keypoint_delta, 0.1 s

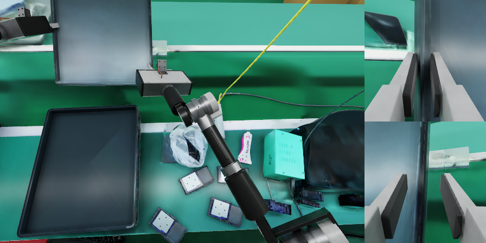R -80 517 446, -34 39 85, 93 29 24, 25. L -414 453 550, 29 52 80, 94 -33 -13, 9. Camera 741, 3 91 42, 100 -4 0

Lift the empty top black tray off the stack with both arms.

R501497496462487491539512509 L500500500493503501510498498
